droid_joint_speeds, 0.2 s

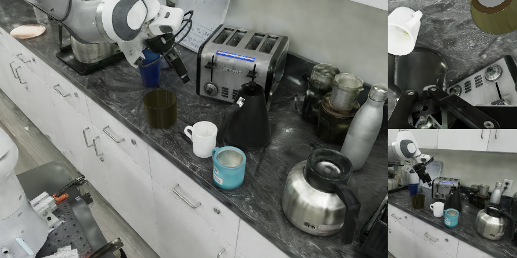R joints 21 -7 -10 -141 -23 156 39, 548 99 389, 41 -7 -91, 18 98 1, 88. Camera 88 -651 925, 43 63 -65, 83 -56 0

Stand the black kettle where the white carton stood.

[-0.04, 0.10, -0.12, 0.13, 0.18, 0.00, -0.32, 0.00]
